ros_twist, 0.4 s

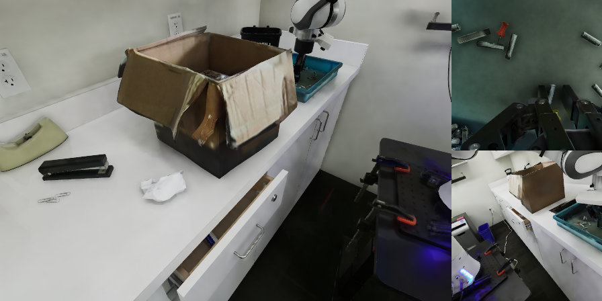R 568 -401 18, 1 1 -100, -5 100 1, 23. Camera 398 623 439, 35 -68 -64, -89 -45 -1

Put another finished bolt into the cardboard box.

twist: {linear: {x: 0.001, y: 0.000, z: -0.002}, angular: {x: 0.01, y: -0.01, z: 0.00}}
gripper: {position: 0.000}
